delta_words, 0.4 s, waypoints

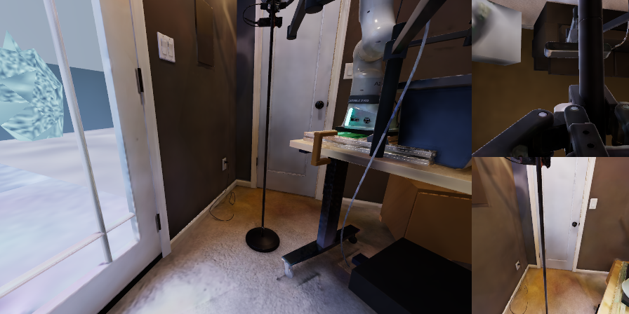R 182 -454 1072, -14 45 -88, 99 2 -14, 17. Camera 903, 0 28 96, 100 0 0

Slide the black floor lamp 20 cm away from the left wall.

R right 7 down 3 near 13 tipright 1 close 16
